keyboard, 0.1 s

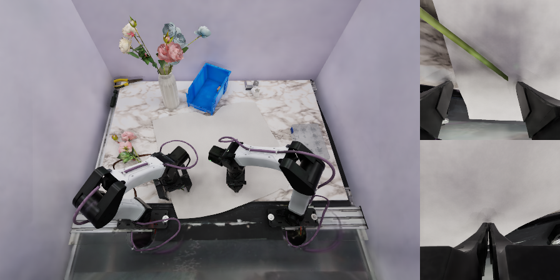R 123 940 287, 18 98 -3, 98 -18 -10, 0. L -132 955 273, 5 100 0, 92 -4 39, 85. Camera 970, 1 87 49, 100 -1 0

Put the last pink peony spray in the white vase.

L> a2 r1 w3 l1
